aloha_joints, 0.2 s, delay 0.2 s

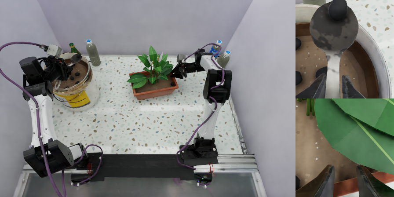R joints -8 123 98 -59 -70 -93, 445 -210 120, 15 93 -33, 98 -10 14, 20. L joints 18 68 68 -21 37 12, 367 319 309, 89 -35 -29, -36 -93 1, 12. Camera -204 10 951, 50 -6 -86, -8 -100 2
[0.308, 1.180, 1.183, -0.374, 0.648, 0.216, 0.14, -0.131, 2.150, 1.704, -1.038, -1.225, -1.631, 0.24]

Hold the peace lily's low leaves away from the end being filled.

[0.148, 0.994, 1.018, -0.319, 0.534, 0.135, 0.01, -0.131, 2.150, 1.704, -1.038, -1.225, -1.631, 0.24]
